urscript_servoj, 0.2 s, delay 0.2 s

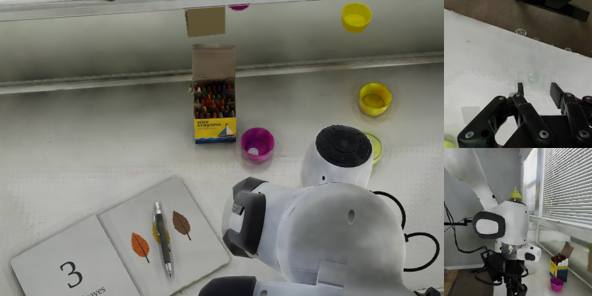R joints -19 7 -1 -146 2 154 -35, 423 -151 34, -1 2 -100, -25 97 2, 45. Camera 8 50 1149, 49 -7 -87, -14 -99 0
servoj([-0.3282, 0.1209, -0.0192, -2.5563, 0.0295, 2.6803, -0.6077])
rq_move(124)

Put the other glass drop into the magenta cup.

servoj([-0.3189, 0.0902, -0.0343, -2.5931, -0.0140, 2.7008, -0.5887])
rq_move(126)
